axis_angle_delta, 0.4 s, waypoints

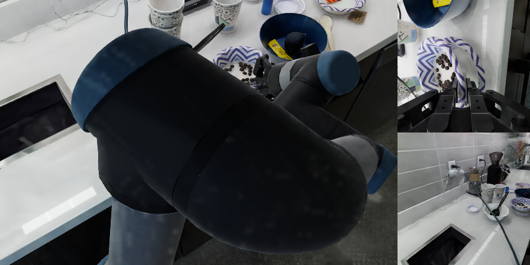R 597 26 67, 41 48 -77, -50 -59 -63, 12. Camera -24 -12 811, 52 15 -84, 28 -96 0

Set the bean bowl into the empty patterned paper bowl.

position: 0.0 0.1 -0.3; rotation: 0.05 1.00 0.08 0.3; gripper: 1.8
